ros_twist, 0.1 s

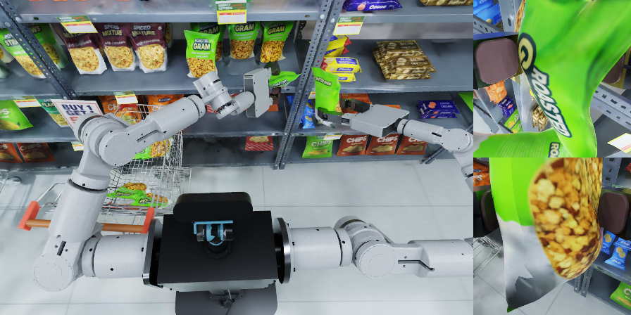R 570 -454 108, 72 50 -48, 50 -85 -14, 73. L 704 -255 130, 74 -51 -44, 54 6 84, 18. Camera -146 -30 928, 51 -3 -86, -4 -100 1

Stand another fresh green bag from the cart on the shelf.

right_twist: {linear: {x: 0.000, y: 0.000, z: 0.000}, angular: {x: 0.00, y: 0.00, z: 0.00}}
right_gripper: {position: 0.055}
left_twist: {linear: {x: 0.000, y: 0.000, z: 0.000}, angular: {x: 0.00, y: 0.00, z: 0.00}}
left_gripper: {position: 0.008}
